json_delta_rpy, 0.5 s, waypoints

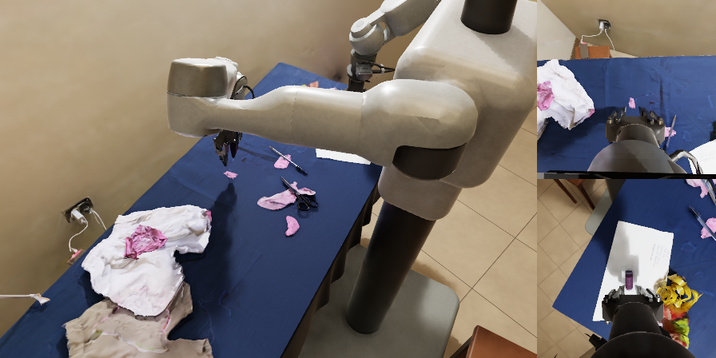R 293 -364 24, 0 -1 -100, 82 57 -1, 32. L 503 42 71, 5 0 -100, 0 -100 0, 41. Camera -29 694 935, 34 -56 -75, -85 -52 0

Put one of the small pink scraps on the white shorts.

{"right": {"position": {"x": -1.3, "y": -0.7, "z": -1.4}, "rotation": {"roll": -0.2, "pitch": 0.3, "yaw": 0.0}, "grip": 0.42}, "left": {"position": {"x": -0.6, "y": 0.7, "z": 1.0}, "rotation": {"roll": 0.0, "pitch": 0.1, "yaw": 0.1}, "grip": 0.45}}
